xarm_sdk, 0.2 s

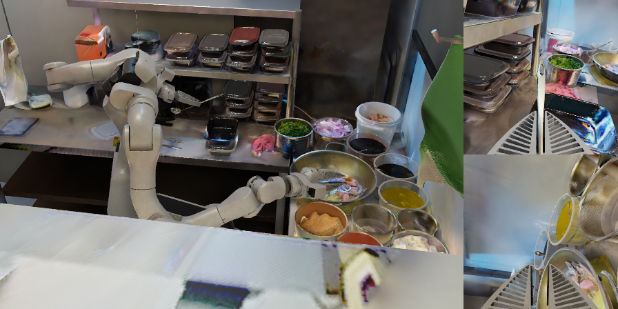R 658 -206 198, 90 36 -24, -12 -33 -94, 21. L 207 441 188, 89 -3 -45, 1 -99 10, 7. Camera 105 -1482 1219, 11 82 -56, 99 -13 0
right.set_servo_cartesian([658.1, -205.7, 197.7, -104.5, -14.7, -64.2])
right.set_gripper_position(149)
left.set_servo_cartesian([207.4, 441.0, 188.2, 167.1, -62.6, 12.3])
left.set_gripper_position(53)

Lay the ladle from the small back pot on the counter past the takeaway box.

right.set_servo_cartesian([687.5, -225.9, 189.8, -105.0, -14.5, -69.6])
right.set_gripper_position(154)
left.set_servo_cartesian([199.5, 459.3, 163.1, 167.4, -58.1, 17.2])
left.set_gripper_position(0)
